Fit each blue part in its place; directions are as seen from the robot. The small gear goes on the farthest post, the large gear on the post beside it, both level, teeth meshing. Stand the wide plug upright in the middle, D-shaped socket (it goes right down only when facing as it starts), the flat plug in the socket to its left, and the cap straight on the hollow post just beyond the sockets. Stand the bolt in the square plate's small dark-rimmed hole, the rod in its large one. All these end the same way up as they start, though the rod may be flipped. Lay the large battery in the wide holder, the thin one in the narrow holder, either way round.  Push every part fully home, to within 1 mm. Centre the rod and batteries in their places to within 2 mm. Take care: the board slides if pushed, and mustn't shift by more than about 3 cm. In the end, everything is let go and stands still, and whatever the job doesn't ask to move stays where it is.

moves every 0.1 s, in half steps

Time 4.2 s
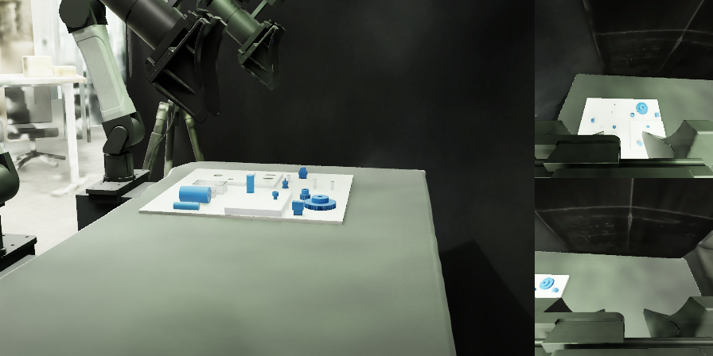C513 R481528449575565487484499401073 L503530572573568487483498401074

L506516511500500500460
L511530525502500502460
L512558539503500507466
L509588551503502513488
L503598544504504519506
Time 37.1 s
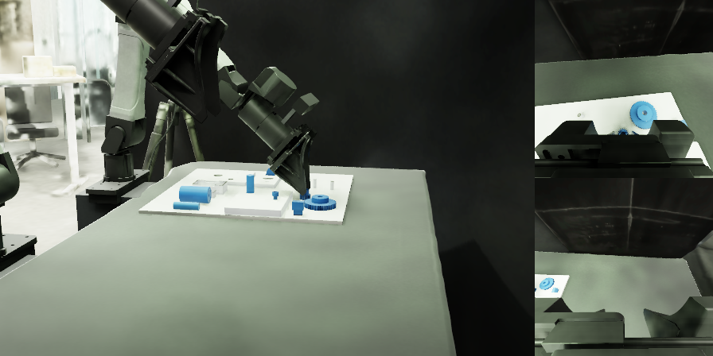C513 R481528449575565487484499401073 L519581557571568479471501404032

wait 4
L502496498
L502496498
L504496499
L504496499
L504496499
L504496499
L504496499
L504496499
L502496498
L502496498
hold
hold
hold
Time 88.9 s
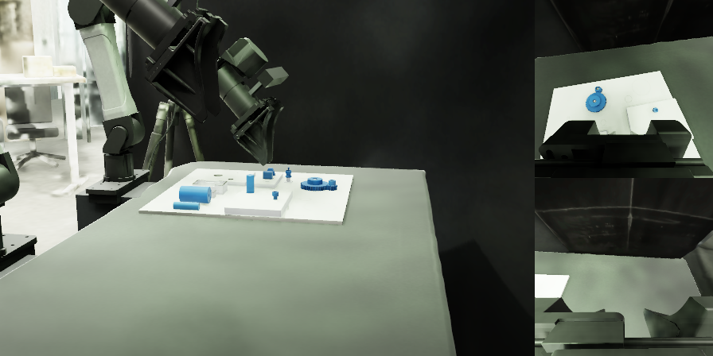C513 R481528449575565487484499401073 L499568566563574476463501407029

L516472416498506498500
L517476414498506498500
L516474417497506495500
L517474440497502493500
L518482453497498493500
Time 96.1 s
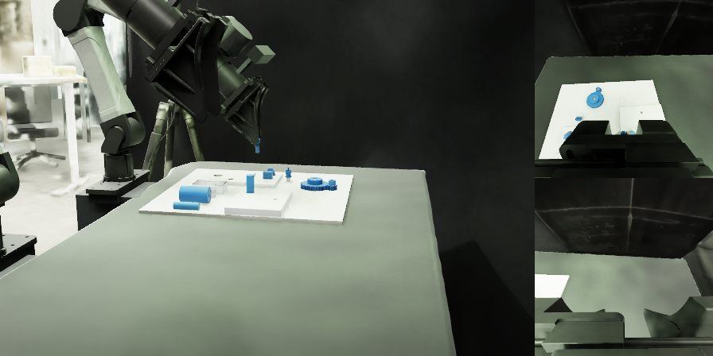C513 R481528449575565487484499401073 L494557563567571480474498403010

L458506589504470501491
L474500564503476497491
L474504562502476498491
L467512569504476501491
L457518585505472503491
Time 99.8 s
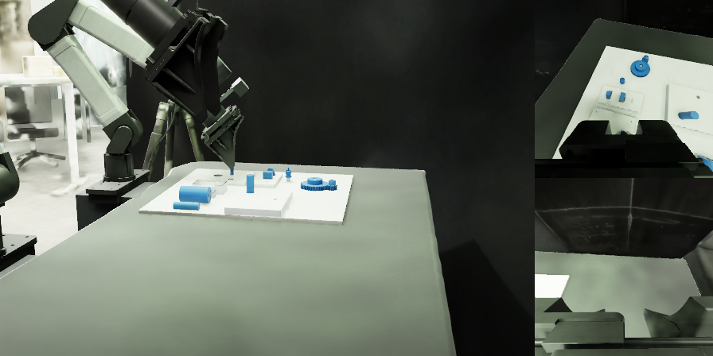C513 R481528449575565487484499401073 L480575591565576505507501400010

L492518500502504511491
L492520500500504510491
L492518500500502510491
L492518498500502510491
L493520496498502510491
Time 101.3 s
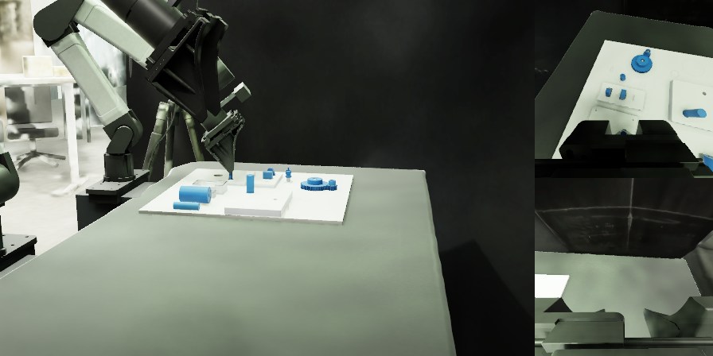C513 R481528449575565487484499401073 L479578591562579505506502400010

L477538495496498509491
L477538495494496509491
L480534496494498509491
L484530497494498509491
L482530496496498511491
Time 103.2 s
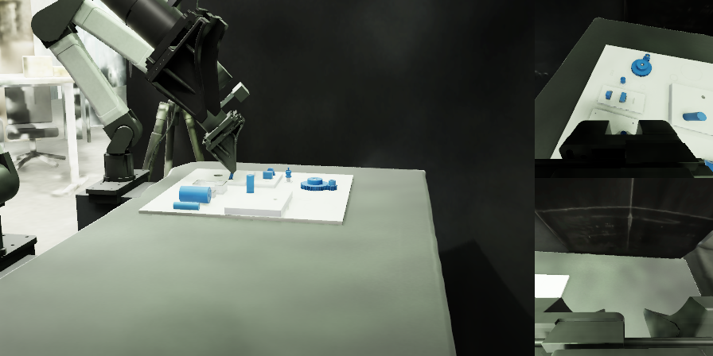C513 R481528449575565487484499401073 L480578591566575505506501400010

L506482499500500492491
L506480499500500492491
L507482497500500492491
L507482497500500492491
L500486498498500500491
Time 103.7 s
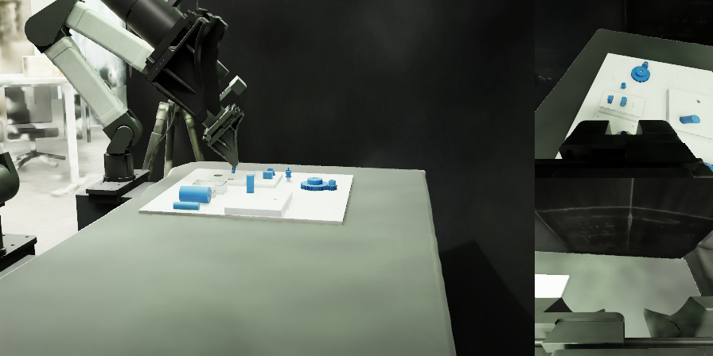C513 R481528449575565487484499401073 L482574592570571506507501400010

L495492497497500505491
L491494496496500511491
L497486495496500509491
L509482496
L519482498
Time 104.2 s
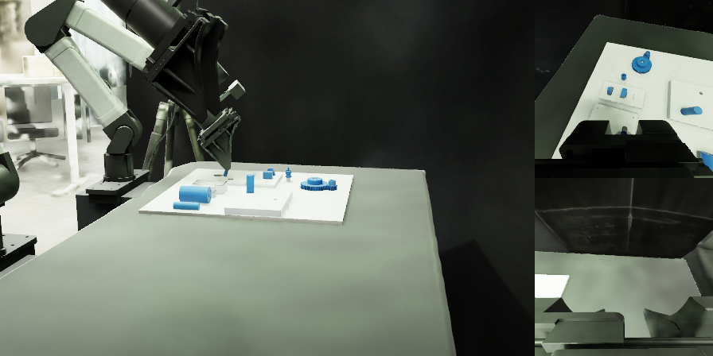C513 R481528449575565487484499401073 L477577592564577505507501400010

L519486496
L519488496
L517488496
L515488497
L513490497
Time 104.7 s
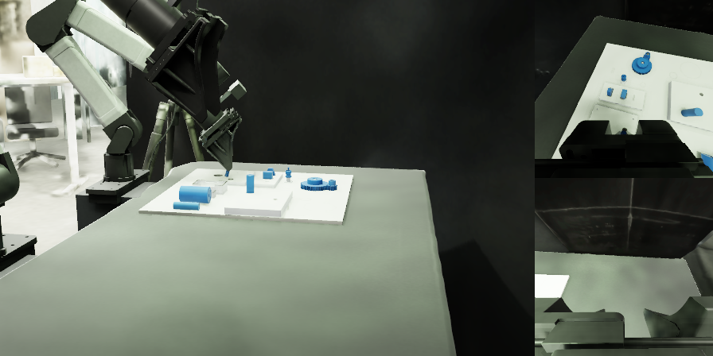C513 R481528449575565487484499401073 L478577592565576505507501400010

L513488497
L513488497
L511488496
L513488497
L513486499
L511488498
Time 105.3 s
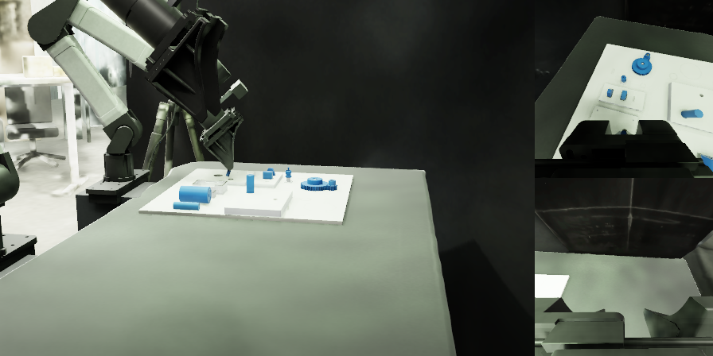C513 R481528449575565487484499401073 L479576592565576505507501400010

L507492497
L503496497
hold
hold
L500496498500500492491
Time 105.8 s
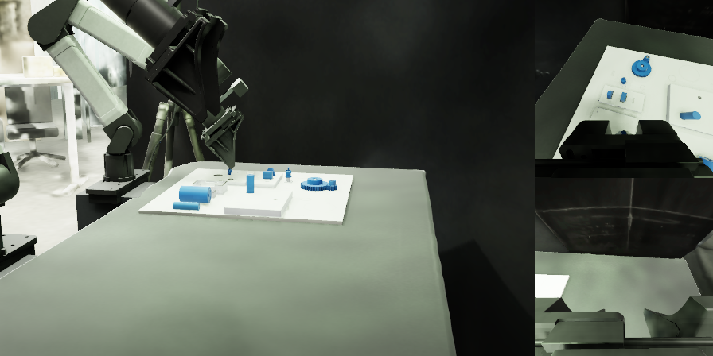C513 R481528449575565487484499401073 L480575591566575505507500400010

L502494498501500486491
L498496498502500482491
L484512497501500486491
L474526496500500492491
L475528495500500492491
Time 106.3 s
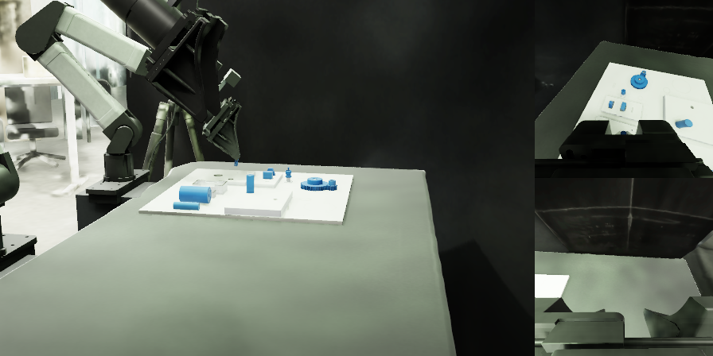C513 R481528449575565487484499401073 L483570592577563506508500400010

L478524495500500490491
L480526496501500488491
L480534496
L478542497
L478546497500502508491
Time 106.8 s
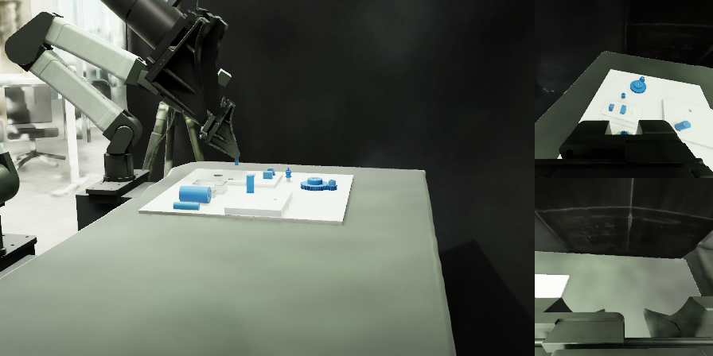C513 R481528449575565487484499401073 L483570591583555506508500400010

L480544496500502508491
L480540498500502508491
L480540498500500510491
L480540498500500510491
L480538498500500510491
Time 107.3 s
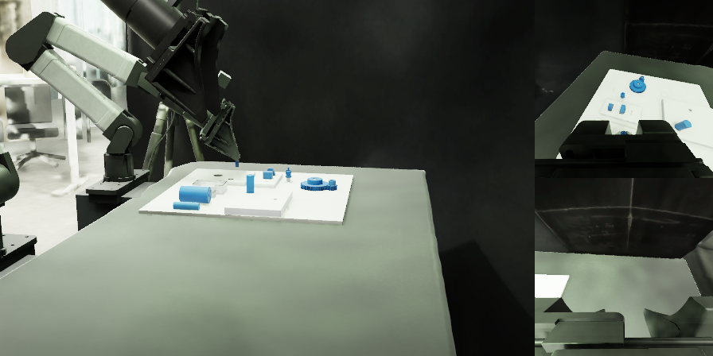C513 R481528449575565487484499401073 L483571591583555506507499400010

L480536498500500510491
L478536497500500510491
L482530498500500508491
L490518500
L496508501
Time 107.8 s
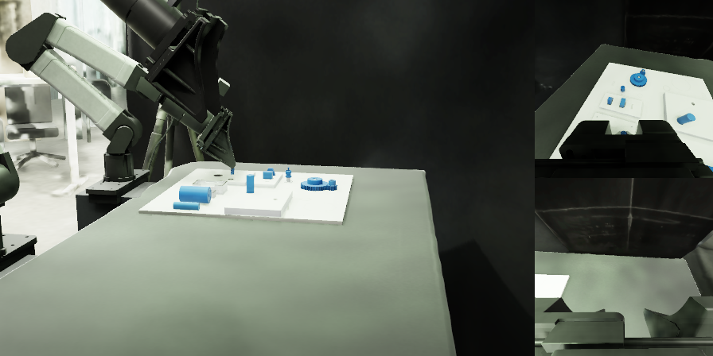C513 R481528449575565487484499401073 L481575591581558506507499400010

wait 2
L494510501501502504491
L489518502504502509491
L490520500502504511491
L490518500502502511491
L492516500502502509491
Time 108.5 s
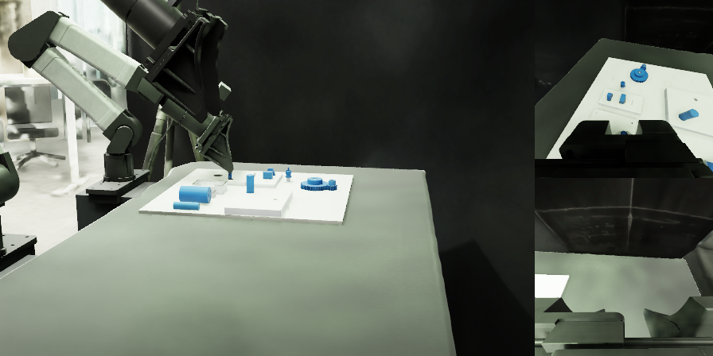C513 R481528449575565487484499401073 L479578591579562505507499400010

L494514501502502509491
L494514501502502509491
L494516501502502509491
L494514501502502509491
L492514500502502509491
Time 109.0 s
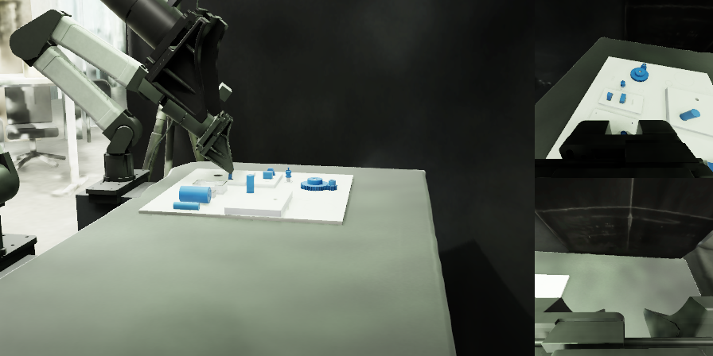C513 R481528449575565487484499401073 L480578591578562506507500400010

L490514500502502509491
L490514500502502509491
L482526500502502511491
L474538498501502513491
L474538498499502514491
L474542498500500510491
L474544498500500508491
L474544498500500508491
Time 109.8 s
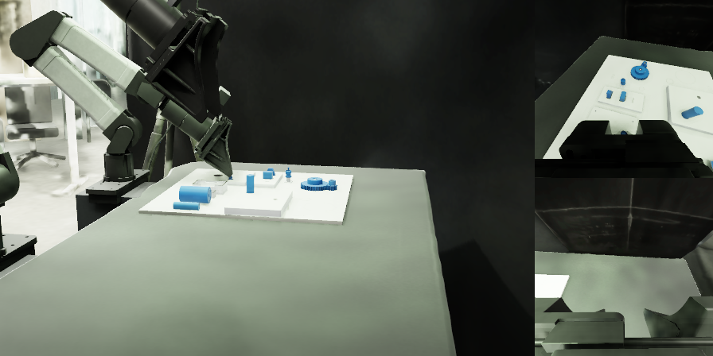C513 R481528449575565487484499401073 L479580591579561506507500400010

L482530498500500502491
L488522499500500500491
L496512499500500498491
L496512499
L496510499
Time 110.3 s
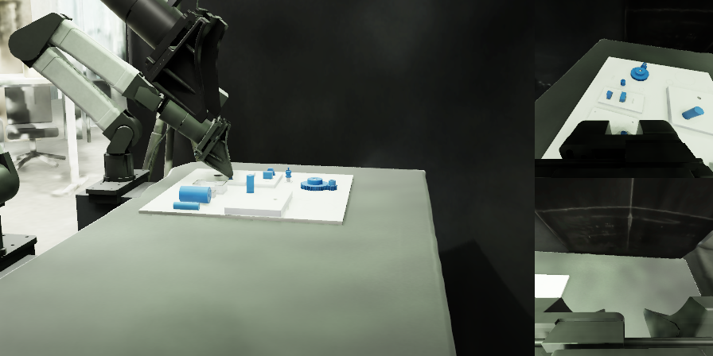C513 R481528449575565487484499401073 L479581591581559506507500400010

L500502500500500498491
L506496501501500496491
L506496501
L504496501
L504496501
L504496501
L504496501
L504496501
L504496501
L504496501
L504494501501500496523
L506494501501500494523
L508486502500500492519
L508482502500500490500
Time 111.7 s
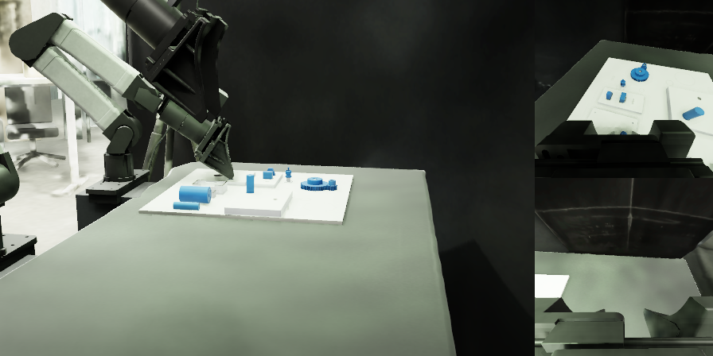C513 R481528449575565487484499401073 L480580591582557506507500400032

L512466501501500484500
L516456499502500480500
L516448501503500476500
L516444501504500474500
L514436493501504484500
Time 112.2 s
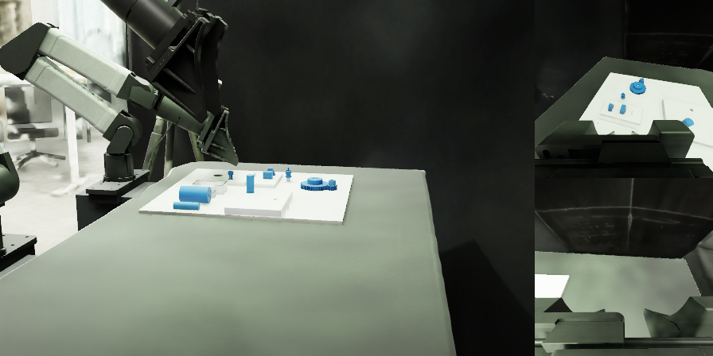C513 R481528449575565487484499401073 L483572591589546507507500400032

L508436483501506496500
L516436454502518509500
L533426433505526507500
L532440448503520503500
L524462446504518509500
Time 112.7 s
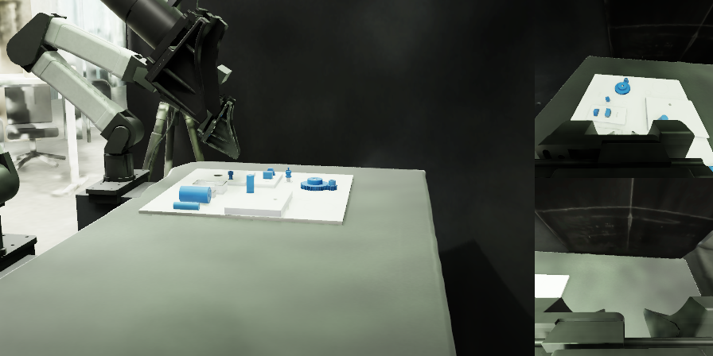C513 R481528449575565487484499401073 L483568582583555495493502400032

L520472437505522515500
L524462448503518507500
L527462442500518508500
L526464438500520510500
L527464442498518508500
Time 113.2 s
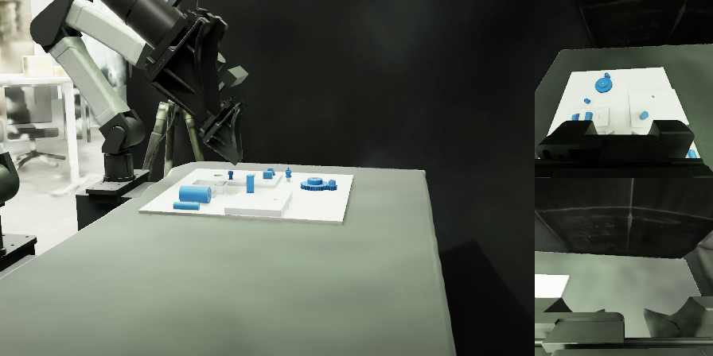C513 R481528449575565487484499401073 L485568570572568485476504403032

L526468448497516505500
L521474449497516505500
L519478449497516505500
L518478453497514503500
L517476459495512503500
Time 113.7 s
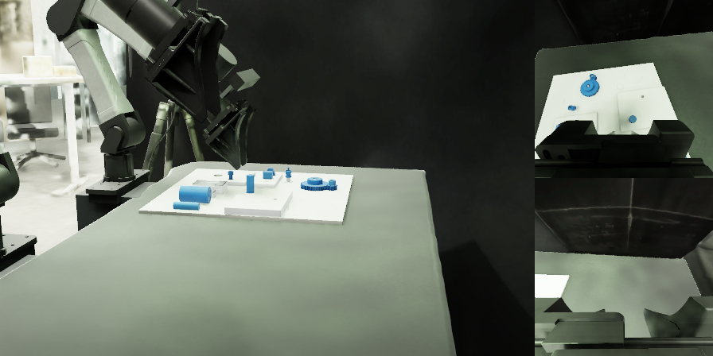C513 R481528449575565487484499401073 L486569563565573481468504405032

L517474467494510501500
L517476471494508499500
L516478473495508497500
L516482473494508499500
L518482471495508497500
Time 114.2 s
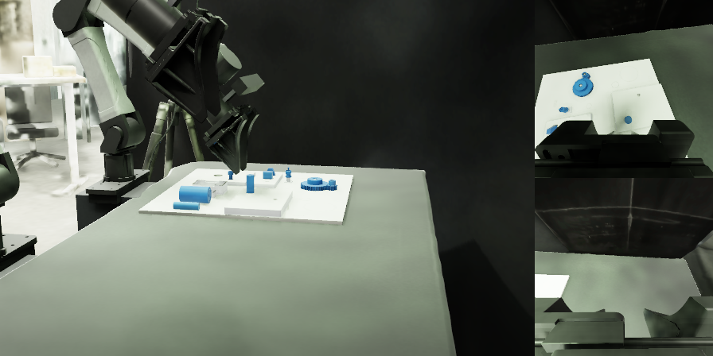C513 R481528449575565487484499401073 L486571561561576479465502406032

L520478472495508495500
L520472474493506492500
L521468480493504492500
L521468480493504492500
L521468480493504492500
L520468482493504492500
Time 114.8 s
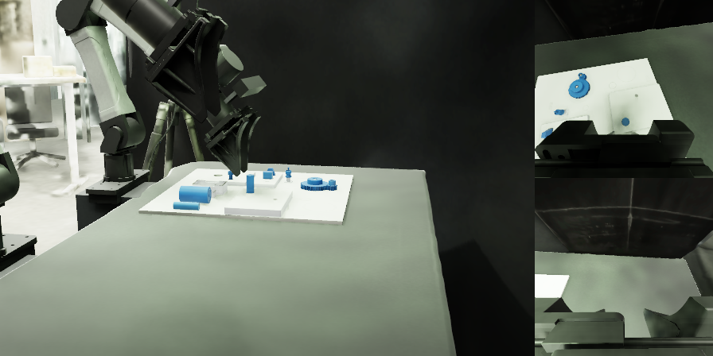C513 R481528449575565487484499401073 L487571559561576477463502407032

L516472485495504493500
L508486491
L503494495
L500496498
L502496498
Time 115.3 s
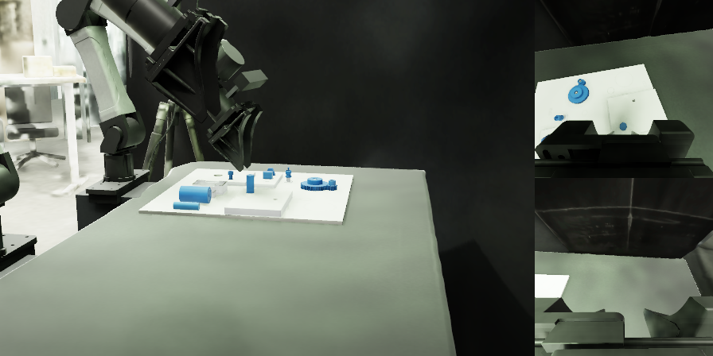C513 R481528449575565487484499401073 L488569558562574475462501408032

hold
hold
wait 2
L513510499
L522516494498498498500
L524524495
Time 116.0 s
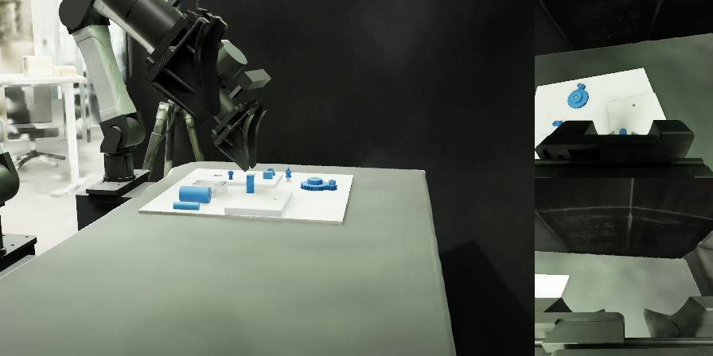C513 R481528449575565487484499401073 L491569557564573474462501408032

L510522500
L499524504503498507500
L497522505502498509500
L495526505502498509500
L497522505502498509500
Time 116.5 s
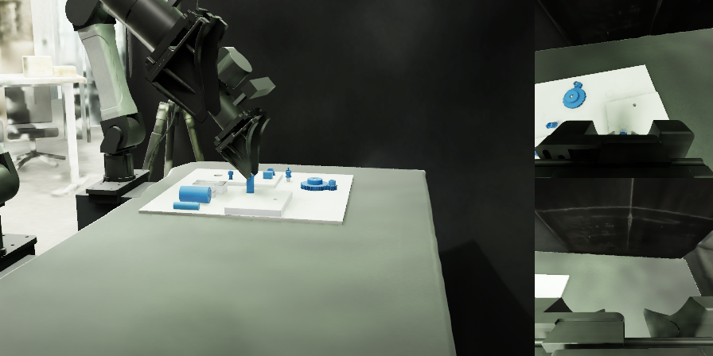C513 R481528449575565487484499401073 L492573556562575475461501408032

L495522505502498509500
L494524507502498509500
L494522507502498509500
L497516505501498506500
L497512505
